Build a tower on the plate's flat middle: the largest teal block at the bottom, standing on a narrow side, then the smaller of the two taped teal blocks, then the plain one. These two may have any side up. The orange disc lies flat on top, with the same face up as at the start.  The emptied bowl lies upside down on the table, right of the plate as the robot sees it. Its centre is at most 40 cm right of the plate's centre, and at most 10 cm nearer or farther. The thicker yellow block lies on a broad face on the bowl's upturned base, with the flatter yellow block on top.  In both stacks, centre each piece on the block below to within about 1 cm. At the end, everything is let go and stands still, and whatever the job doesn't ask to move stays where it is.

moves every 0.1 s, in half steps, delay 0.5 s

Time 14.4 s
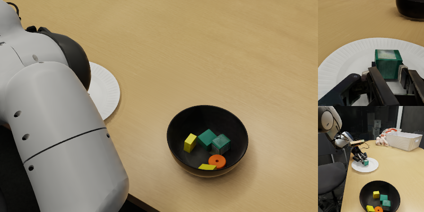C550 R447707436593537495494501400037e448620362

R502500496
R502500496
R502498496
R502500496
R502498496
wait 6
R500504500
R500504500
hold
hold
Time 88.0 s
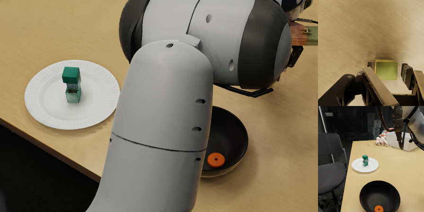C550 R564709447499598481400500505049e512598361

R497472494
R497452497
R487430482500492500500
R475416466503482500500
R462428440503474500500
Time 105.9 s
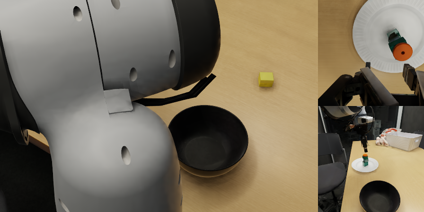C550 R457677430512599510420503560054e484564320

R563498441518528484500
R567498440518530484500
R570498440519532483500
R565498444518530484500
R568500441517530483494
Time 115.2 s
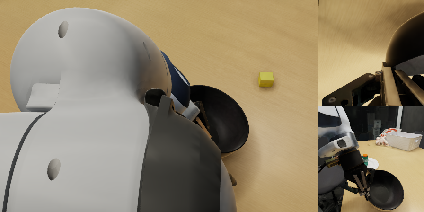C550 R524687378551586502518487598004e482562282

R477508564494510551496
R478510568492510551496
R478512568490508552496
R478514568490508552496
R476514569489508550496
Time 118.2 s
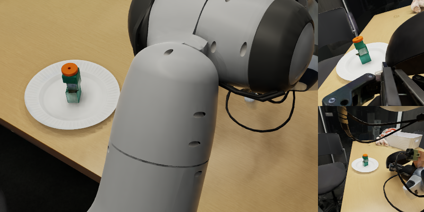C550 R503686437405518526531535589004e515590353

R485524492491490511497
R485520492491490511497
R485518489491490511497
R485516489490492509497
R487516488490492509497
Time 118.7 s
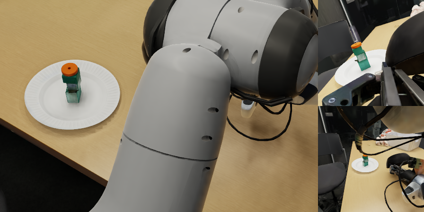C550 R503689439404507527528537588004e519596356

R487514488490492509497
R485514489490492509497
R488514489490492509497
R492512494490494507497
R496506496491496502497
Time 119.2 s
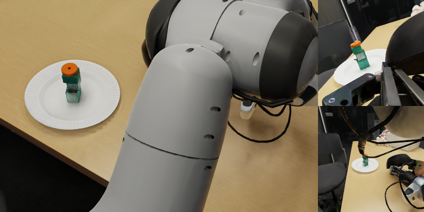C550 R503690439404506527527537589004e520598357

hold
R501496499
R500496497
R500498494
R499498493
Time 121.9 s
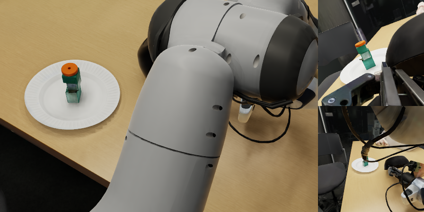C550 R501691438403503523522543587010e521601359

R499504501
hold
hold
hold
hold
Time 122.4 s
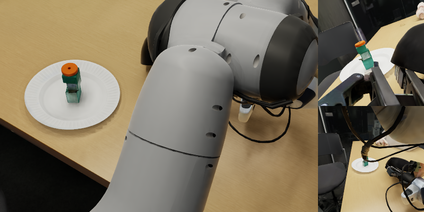C550 R501691438403504523523543588030e521601359

R499516501499500493509
R500530500497500484509
R499540499496500477515
R497542497494498473508
R496540496493498471515
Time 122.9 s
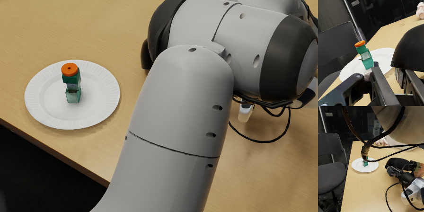C550 R501691438403504523523543588030e521601359

R496536493493498468509
R498532491493498468516
R498530491493498468509
R512516487494498478507
R526504484496498487500
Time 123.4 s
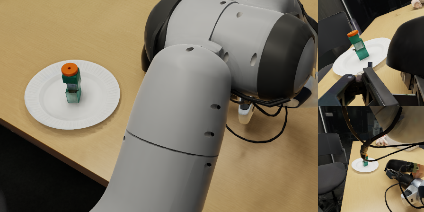C550 R501698439404514524528542586049e519600359

R544496474497500494500
R559494466
R565490455
R567486443
R565482431
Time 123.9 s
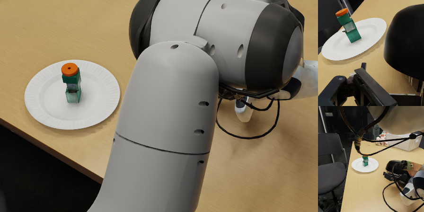C550 R501706439407531522534540585066e515598359

R562480423
R543480437
R530464446e501476480
R518448451499500501500e490462474
R522438467489506491500
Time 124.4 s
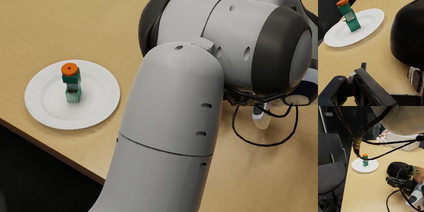C550 R512708433409535523536540584066e518597357

R527432482481514479500
R533434500475522472500
R538440512469528469500
R537450518468530467500
R541460519466530468500
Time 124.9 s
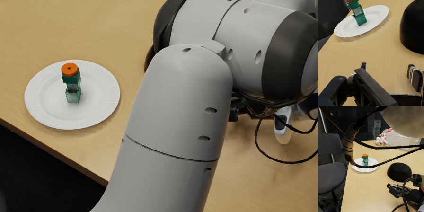C550 R521706423409534524537540584066e521595354

R543468521466530468500
R547474522466530468500
R550478525466532468500
R549480528466532468500
R551482530469532469500
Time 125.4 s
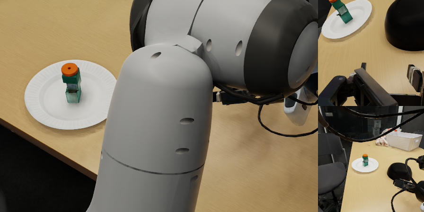C550 R530697425421553529555543572066e514584347

R552482531469532469500
R555482534469532469500
R556484539468532467500
R559488542468532467500
R560492543468532467500
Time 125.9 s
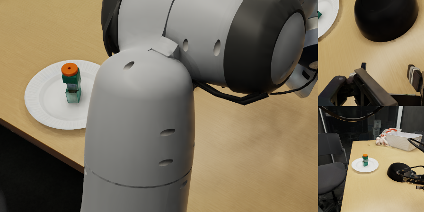C550 R540694431440574530576540552066e508578343

R563500546468532467500
R567508548467532466500
R553512538475524475500
R549518537477522475500
R548520532479520476500
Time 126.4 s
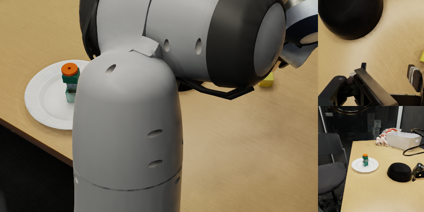C550 R549692437463590524591530530066e503577343

R546518531479520476500
R537512529483516481500
R530514524484514482500
R524514518485512484500
R522516515487512485500
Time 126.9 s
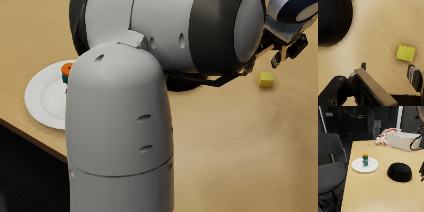C550 R557692442481597514598518512066e499581349

R520516514487512485500
R519516515487512485500
R520514517487514485500
R516510515489510488500
R513506512492508491500
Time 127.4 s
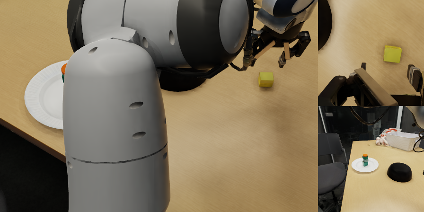C550 R561695445491599507600509503066e497585354

R511502509493506493500
R509498508495504494500
R508496506495504497500
R505496506495504497500
R504496504495502497500
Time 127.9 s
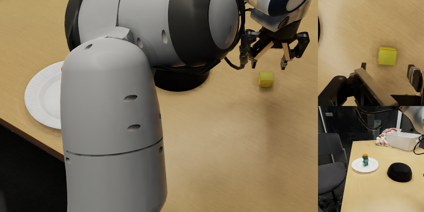C550 R563698446497600503600503497066e495589357

hold
hold
hold
hold
hold
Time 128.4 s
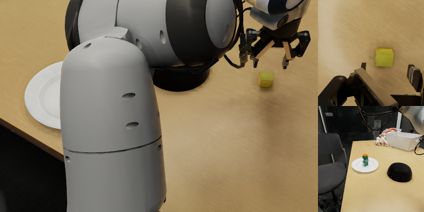C550 R565698447499600501600501495066e495590359

hold
R499510499
R497520500501498501500
R499536501501496501500
R500548503501494501500
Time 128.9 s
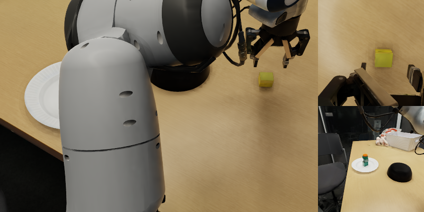C550 R565699447501600499600499495066e494592360

R500542506504494502500
R502542509505494503500
R502538511507494502500
R502536511508496503500
R502530514508496503500
R499528514510496505500
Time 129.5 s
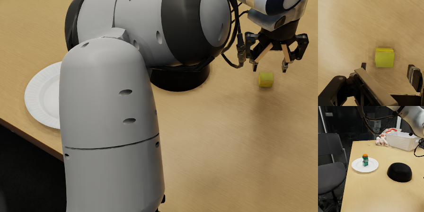C550 R565702446501600497600499495066e494593361

R499526514510496505500
R499526514511496503500
R499522514511496503500
R499520511510496505500
R497518508510496505500
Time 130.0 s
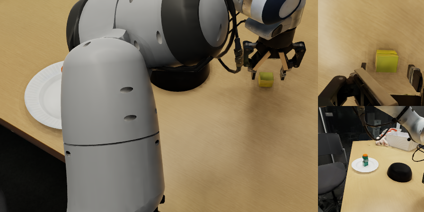C550 R565708446502600495600498496066e494596363

R498514510510496505500
R498512510511498506500
R498510510511498506500
R498510510510498505500
R498510510510496505500
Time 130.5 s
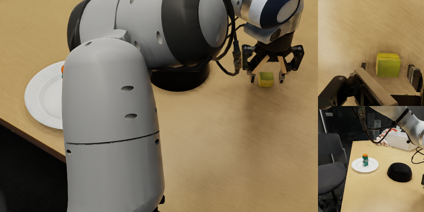C550 R565711446502600495600498497066e494597364

R497510511510496505500
R498508507508498503500
R499504501505498503500
hold
R496498498
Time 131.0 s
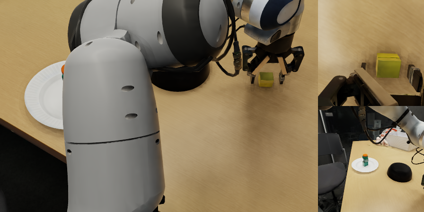C550 R565711446502600496600498496066e494597364

R496496498
R496494498
R496494498
R496494498
R496494498
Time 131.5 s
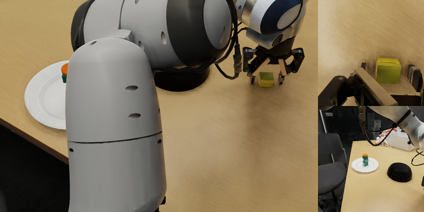C550 R565713447500600499600500498066e495598364

R497496497
hold
hold
hold
hold
hold
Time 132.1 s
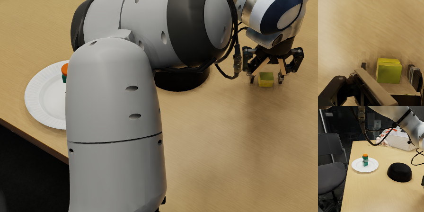C550 R565712447500600500600500498066e495597363

R500500500499500499460
R500500500499500499460
R500500500499500499460
R500500500499500499460
R500500500499500499460
R500500500499500499467
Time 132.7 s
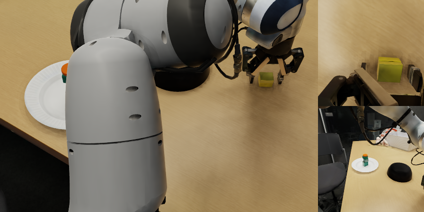C550 R564712447499600500600501498064e495597363

R500500500499500499468
R501500499499500499468
R503500500499500499468
hold
R504500499
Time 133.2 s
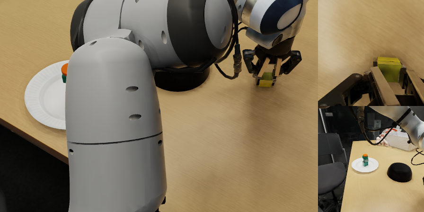C550 R564712447499600500600501498032e495597363

R504500499
R504500499
R503476500
R500450500500498500490
R468426510501488501490
R435406518500480503490
R411412521501474504490
R401424519500472506490
R402442513498472504490
R431464500498480504490
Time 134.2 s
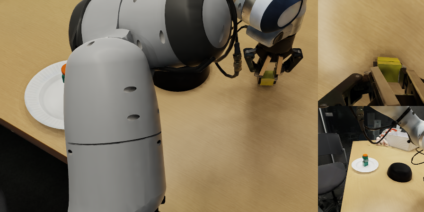C550 R565710447501600500600499499032e494596362

R435470499498480504490
R431472500498478504490
R420466504498474504490
R433472503498480504490
R426472504498478504490
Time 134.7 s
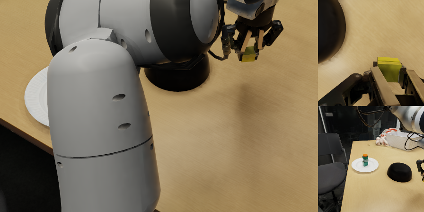C550 R550695453501600501599499514032e489589358

R423474504498478504490
R417472507498476504490
R407474510498474504490
R404476513498472504490
R424482509498478504490
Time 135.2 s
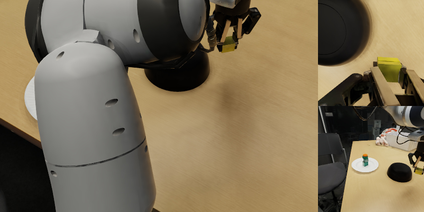C550 R538691456502600500597498526032e485586355

R429488510498478504490
R434492511498480504490
R449494508498482504490
R454506509498484504490
R464514508498484504490
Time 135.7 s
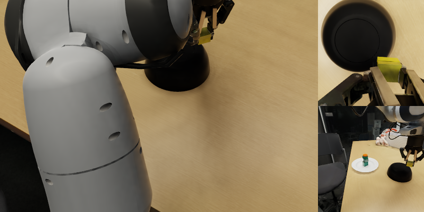C550 R523687459502600500592498539032e481584353

R471520507498486504490
R483524508499490501490
R493528507499492501490
R498530507
R500530508
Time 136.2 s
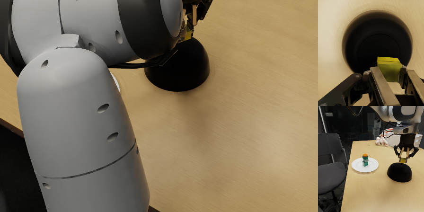C550 R512687461501600500588499547032e478584352

R501528510
R501528510
R499524511
R499522511
R499520511
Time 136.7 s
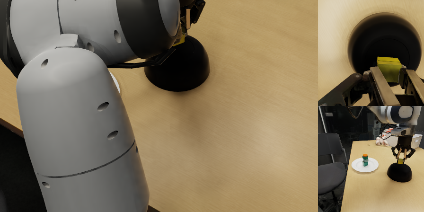C550 R509690461501600499586500551032e477585352

R499518511504498504490
R499514511504498504490
R499512511504498504490
R498512510504498504490
R498512510504498504490
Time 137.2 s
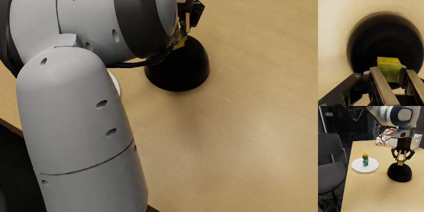C550 R509693461502600498586500552032e477586353

R498512507
R500508506
R498504504
hold
R497498503
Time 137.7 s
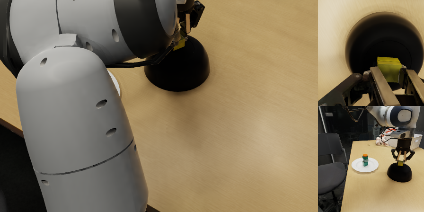C550 R509694461502600499585499552032e477586354

hold
hold
hold
R500498500500500500518
R500498500500500500518
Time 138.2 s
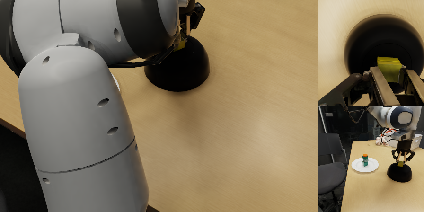C550 R509695462500600500585500553032e477587354

R500498500500500500518
R500498500500500500511
hold
hold
hold
hold
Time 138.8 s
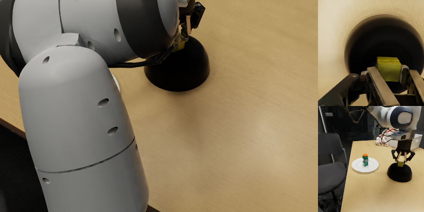C550 R509695462500600500585500553043e477587354

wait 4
R500480500
R500464500
R500438497
R499418493
R499396487
R499384484
R500414482495502497500
R501448480493502495500
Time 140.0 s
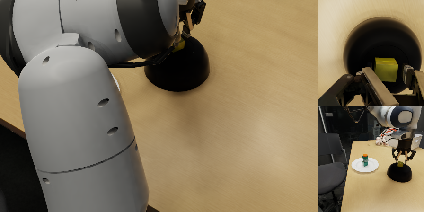C550 R509693463500600501585499553050e477586354

R501480480493504495500
R504498480492504494500
R505502482492504494500
R504502483493504493500
R503500489495504494500
